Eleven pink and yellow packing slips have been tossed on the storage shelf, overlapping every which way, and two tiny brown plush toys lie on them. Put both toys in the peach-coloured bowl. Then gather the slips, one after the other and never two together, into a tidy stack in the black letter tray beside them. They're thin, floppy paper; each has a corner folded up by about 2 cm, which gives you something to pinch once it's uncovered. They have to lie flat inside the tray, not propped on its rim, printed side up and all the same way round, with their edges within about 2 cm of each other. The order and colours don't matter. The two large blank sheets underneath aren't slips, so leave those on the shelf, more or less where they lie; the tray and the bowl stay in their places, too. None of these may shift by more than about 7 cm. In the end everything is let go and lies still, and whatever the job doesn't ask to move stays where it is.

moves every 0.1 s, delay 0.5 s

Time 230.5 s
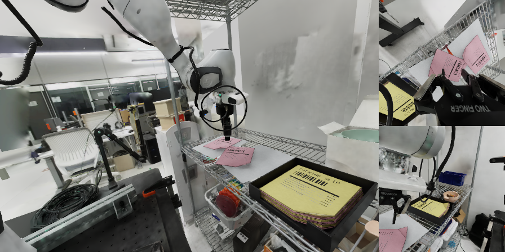C513 R537556395503596528513472595056e453429324

R502517537
R503527533
R505537529
R507539524
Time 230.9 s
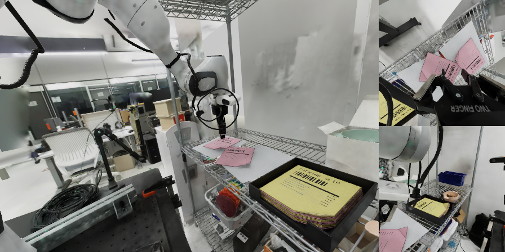C513 R535558406503596528512472595056e453434329

R509543520
R510542517
R510539514
R510530512
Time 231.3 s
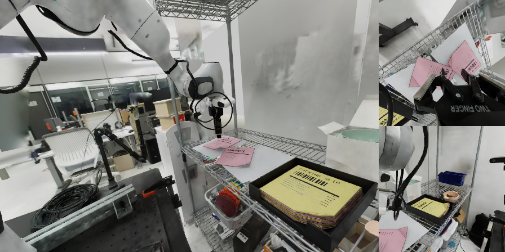C513 R533561416503596528512472595056e453439333

R510526511
R510522511
R510521510
R509521509
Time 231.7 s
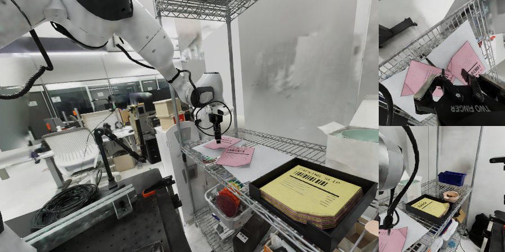C513 R532571420502596527512473596056e455447337

R509521508
R508518507
R508518507
R508517506
